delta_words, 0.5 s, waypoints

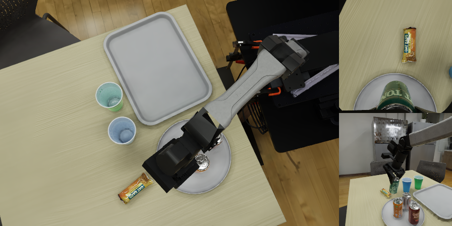R 15 912 83, -34 87 -35, -68 2 73, 54. Camera 1104, -1 97 25, 100 1 0

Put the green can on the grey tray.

R left 80 up 48 away 205 tipaway 2 cw 25 tipright 2 close 17
